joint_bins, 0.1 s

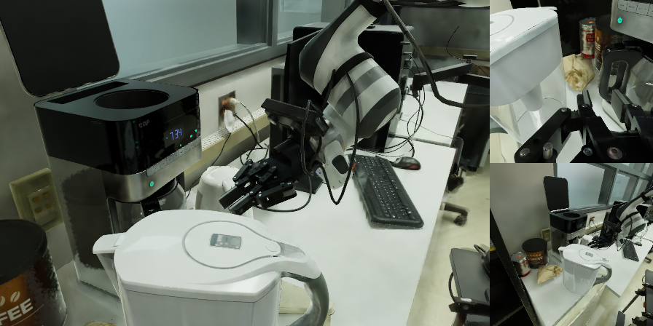R joints -11 15 -4 -131 96 119 43, 608 35 326, 57 74 -36, 77 -63 -8, 32. Camera 407 512 654, 31 -84 -44, -94 -35 0

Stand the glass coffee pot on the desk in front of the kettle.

130 130 130 130 133 132 127 92
